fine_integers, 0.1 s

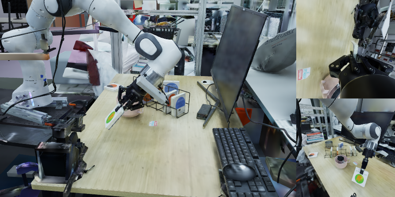R 514 -233 121, -64 -25 -72, -67 -27 69, 15. Camera 807 -1153 569, -17 91 -38, 98 18 0
51374,-23296,12066,20354,-13791,-5594,1494

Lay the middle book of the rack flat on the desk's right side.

50946,-23817,8454,20127,-13633,-5682,25
